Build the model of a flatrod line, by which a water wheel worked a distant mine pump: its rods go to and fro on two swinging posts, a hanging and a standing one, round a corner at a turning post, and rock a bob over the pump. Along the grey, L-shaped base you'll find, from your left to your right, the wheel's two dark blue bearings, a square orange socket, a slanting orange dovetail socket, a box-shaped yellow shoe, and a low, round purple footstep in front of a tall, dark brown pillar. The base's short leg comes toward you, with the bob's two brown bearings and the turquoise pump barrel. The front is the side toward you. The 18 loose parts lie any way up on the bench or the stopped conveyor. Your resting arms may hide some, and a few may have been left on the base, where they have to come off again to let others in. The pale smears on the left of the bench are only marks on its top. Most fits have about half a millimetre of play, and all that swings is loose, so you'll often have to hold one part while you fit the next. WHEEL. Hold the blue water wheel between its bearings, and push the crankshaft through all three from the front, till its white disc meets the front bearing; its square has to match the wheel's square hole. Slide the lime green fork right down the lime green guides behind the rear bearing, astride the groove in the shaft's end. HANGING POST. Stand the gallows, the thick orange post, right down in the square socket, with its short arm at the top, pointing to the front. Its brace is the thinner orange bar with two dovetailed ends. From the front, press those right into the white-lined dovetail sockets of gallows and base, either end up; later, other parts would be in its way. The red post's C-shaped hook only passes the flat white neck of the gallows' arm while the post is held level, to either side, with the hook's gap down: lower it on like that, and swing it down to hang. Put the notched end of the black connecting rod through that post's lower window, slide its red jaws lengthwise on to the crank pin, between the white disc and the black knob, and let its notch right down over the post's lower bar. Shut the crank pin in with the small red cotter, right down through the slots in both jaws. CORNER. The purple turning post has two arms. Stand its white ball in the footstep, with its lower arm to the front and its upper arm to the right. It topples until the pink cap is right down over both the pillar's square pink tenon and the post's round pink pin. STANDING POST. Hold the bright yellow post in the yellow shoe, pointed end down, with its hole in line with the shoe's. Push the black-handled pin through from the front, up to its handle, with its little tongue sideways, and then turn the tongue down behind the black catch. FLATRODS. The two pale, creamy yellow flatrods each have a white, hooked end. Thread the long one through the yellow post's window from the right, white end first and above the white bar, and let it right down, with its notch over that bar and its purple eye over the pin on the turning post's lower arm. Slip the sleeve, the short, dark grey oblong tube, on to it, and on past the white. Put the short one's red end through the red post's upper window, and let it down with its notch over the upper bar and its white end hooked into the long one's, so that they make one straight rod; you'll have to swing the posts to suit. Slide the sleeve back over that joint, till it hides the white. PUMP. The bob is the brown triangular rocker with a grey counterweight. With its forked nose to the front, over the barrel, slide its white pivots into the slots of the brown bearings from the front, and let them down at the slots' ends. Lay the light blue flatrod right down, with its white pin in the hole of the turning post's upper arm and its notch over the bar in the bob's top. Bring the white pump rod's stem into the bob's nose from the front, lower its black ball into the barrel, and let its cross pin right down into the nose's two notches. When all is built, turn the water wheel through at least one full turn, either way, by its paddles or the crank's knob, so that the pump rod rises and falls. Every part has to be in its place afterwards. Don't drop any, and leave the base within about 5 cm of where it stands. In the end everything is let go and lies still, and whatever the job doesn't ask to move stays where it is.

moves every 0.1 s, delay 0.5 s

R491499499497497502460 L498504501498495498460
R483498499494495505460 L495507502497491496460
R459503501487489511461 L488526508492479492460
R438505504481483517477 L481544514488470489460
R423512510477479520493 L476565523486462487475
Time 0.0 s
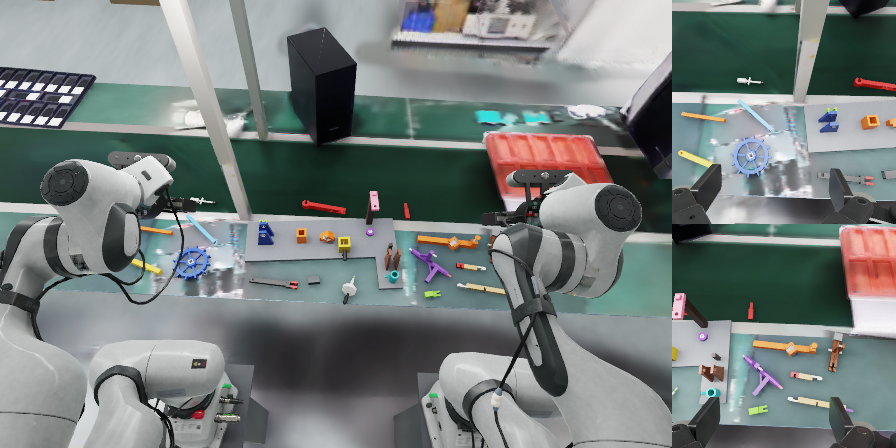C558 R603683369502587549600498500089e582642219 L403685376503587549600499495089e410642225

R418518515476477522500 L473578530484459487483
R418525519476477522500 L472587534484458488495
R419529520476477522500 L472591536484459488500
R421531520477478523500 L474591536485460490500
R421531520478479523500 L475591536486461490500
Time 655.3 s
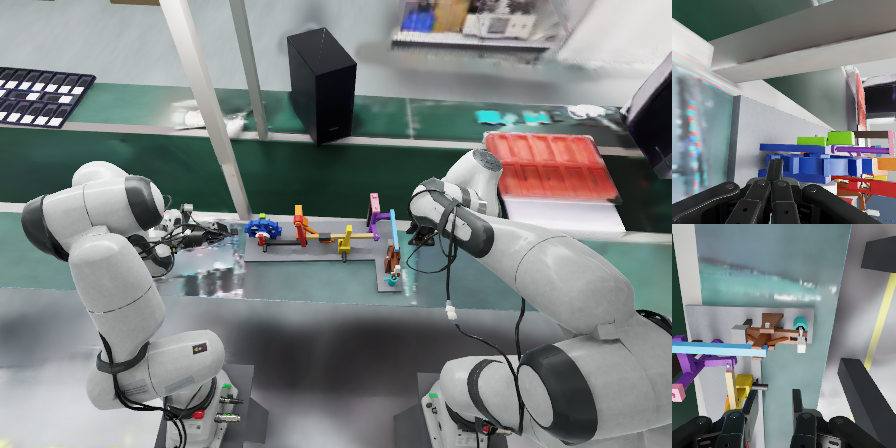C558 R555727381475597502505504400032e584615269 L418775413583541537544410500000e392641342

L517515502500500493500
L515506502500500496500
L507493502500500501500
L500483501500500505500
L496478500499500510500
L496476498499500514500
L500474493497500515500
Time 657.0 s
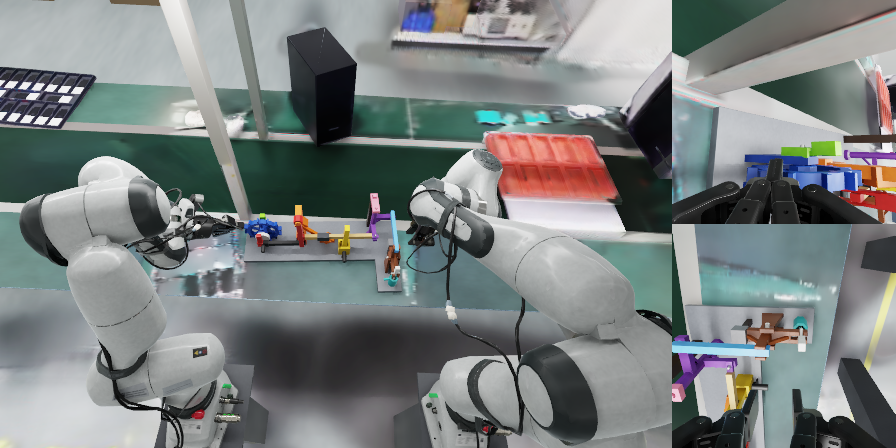C558 R555727381475597502505504400032e584615269 L424769416575554538558419499000e400632334

L514481489498499514500
L514482489498500515500
L515483489498500515500
L516484489497500515500
L517485489498500515500
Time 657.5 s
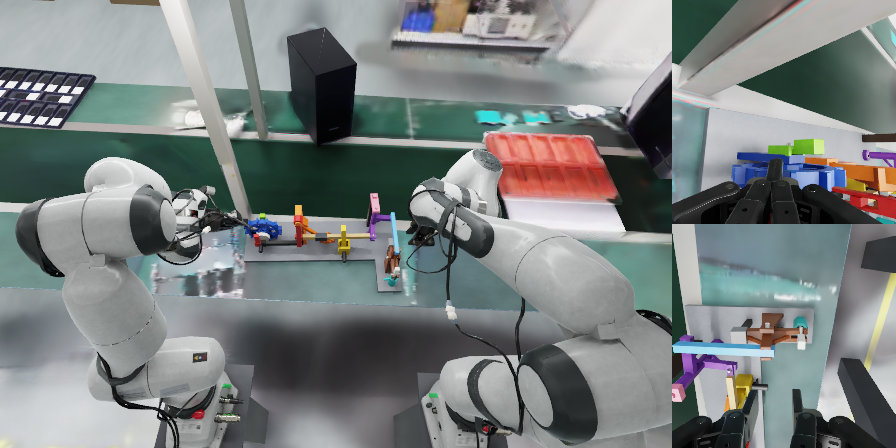C558 R555727381475597502505504400032e584615269 L429764416564567538572430501000e407625325

L518487489498500514500
L519488489498500514500
L521491490498500514500
L522492491499500514500
L523491491500499511500
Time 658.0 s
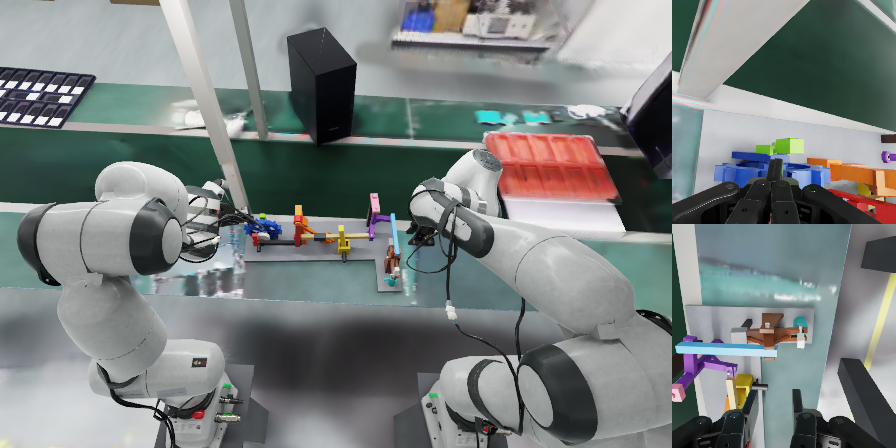C558 R555727381475597502505504400032e584615269 L434760416551577537583444502000e413621318

L522489492500499509500
L516478492500499505500
L510468493
L490458486500499497540
L474452477500499493540
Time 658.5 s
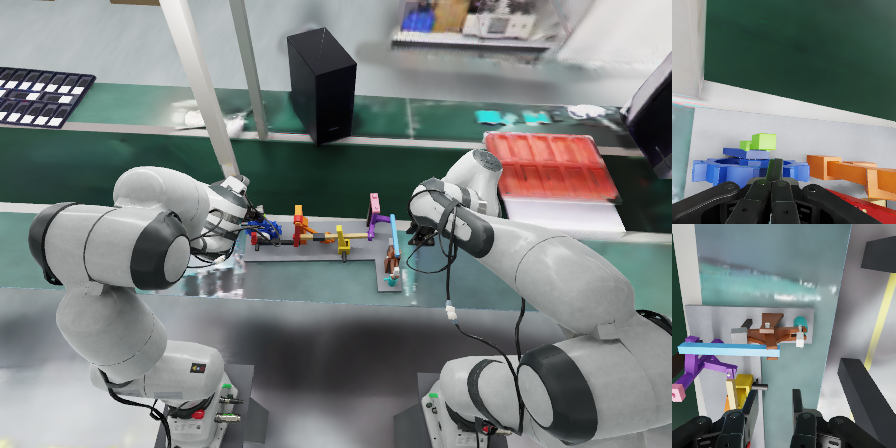C558 R555727381475597502505504400032e584615269 L442758416538585535591458502000e417620314

L458453468499499490540
L447455462500499489537
L444460460501500489524
L446464459502501489512
L458471465502502491500
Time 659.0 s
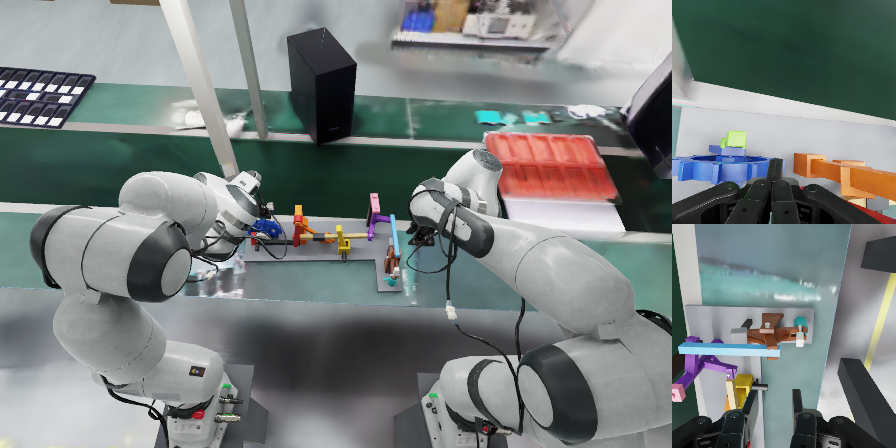C558 R555727381475597502505504400032e584615269 L447752415535587535592461503007e418619309

L469477471503502493500
L485485480502502496500
L495491486
L500494490
L501495492
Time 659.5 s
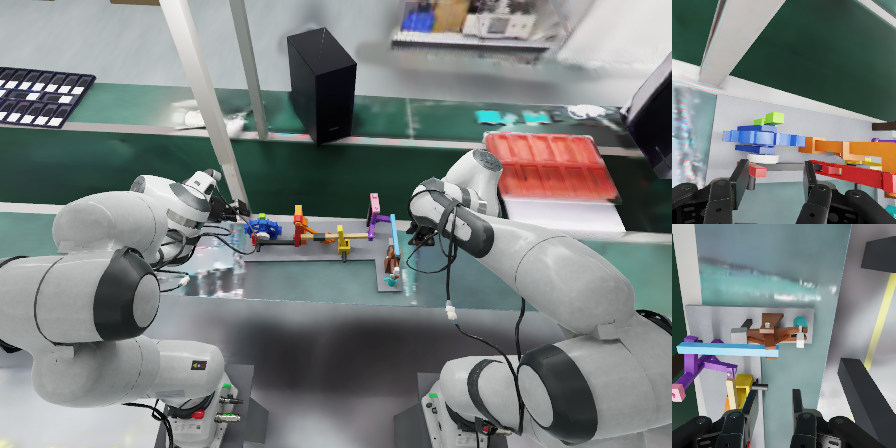C558 R555727381475597502505504400032e584615269 L428740405547581535585448505050e412615292

L501494493
L500494493
L500494495
L501496496
L501498498
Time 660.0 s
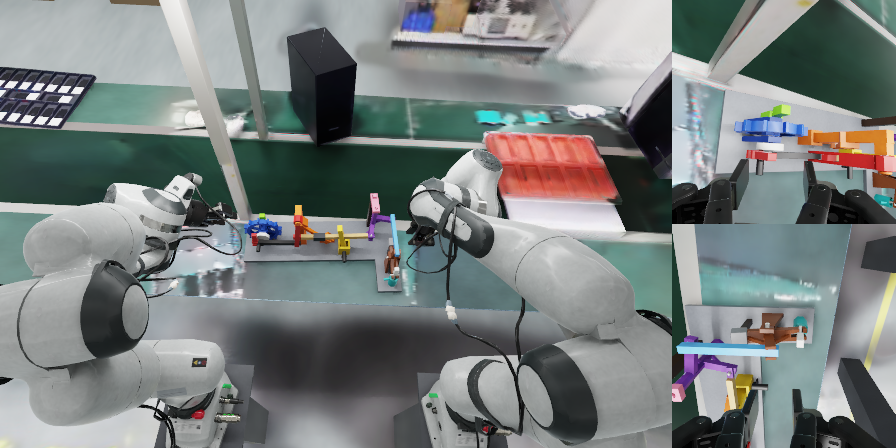C558 R555727381475597502505504400032e584615269 L422736401551578537583444504050e410615285

L502500500
L502501501
L501501502
L500501502
L499501502
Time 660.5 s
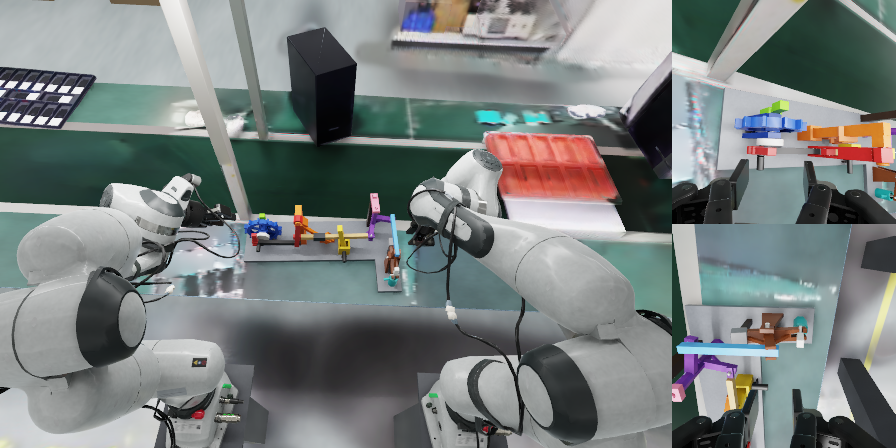C558 R555727381475597502505504400032e584615269 L422735399552578536583444501050e410615282

L499501503
L499501503
L499501503
L499501503
L499501503
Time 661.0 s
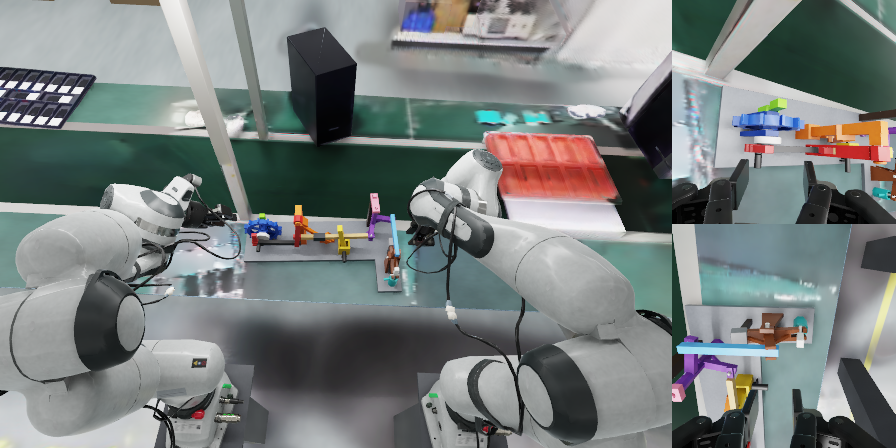C558 R555727381475597502505504400032e584615269 L423735399552577536583444502050e410615281

L499501503
L499501503
L499501502
L499502502
L499502501
L499502501
L500502501
L500502501
hold
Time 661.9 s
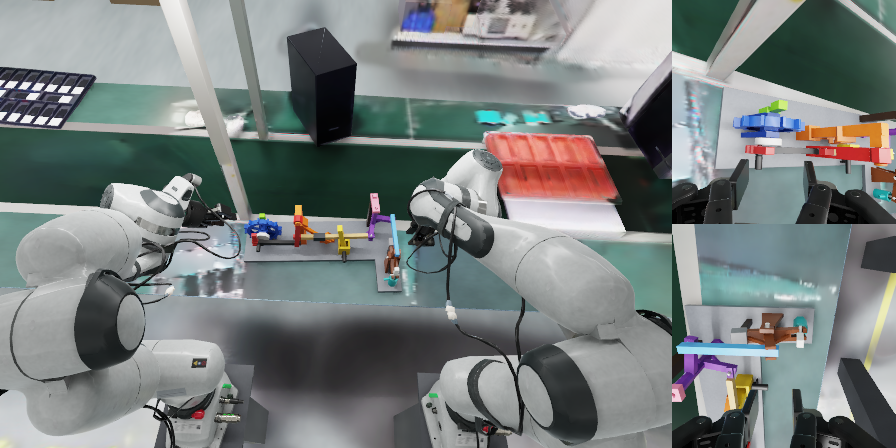C558 R555727381475597502505504400032e584615269 L422735399552578536583444502050e410615281

done
